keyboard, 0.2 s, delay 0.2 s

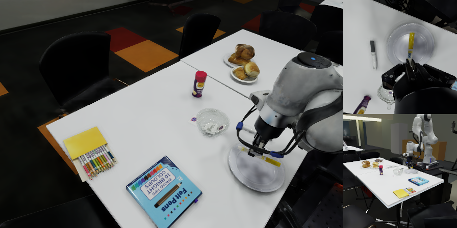R 311 538 375, 0 100 0, -46 0 -89, 14. Camera 597, 5 71 70, 100 -7 0

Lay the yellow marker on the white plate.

> a2 f5 s4 x14
